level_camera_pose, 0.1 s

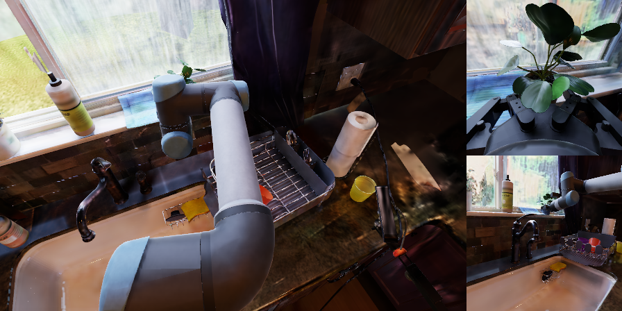R -182 550 689, -15 27 95, 99 0 16, 85. Camera 861, 0 77 63, 100 0 0
R454637422485527595599500516085

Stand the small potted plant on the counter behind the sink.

R454638425485528595599500516045
